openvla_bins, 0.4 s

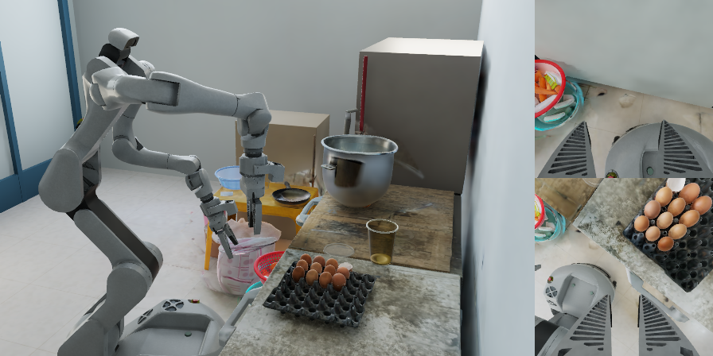R -41 154 1653, 0 94 34, 33 33 -89, 46. L -144 300 2193, 41 88 24, -10 31 -95, 119. Base. Camera 904, 0 -94 -34

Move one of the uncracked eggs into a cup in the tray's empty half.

128 128 128 128 128 128 98 128 128 128 128 128 128 253 144 124 129
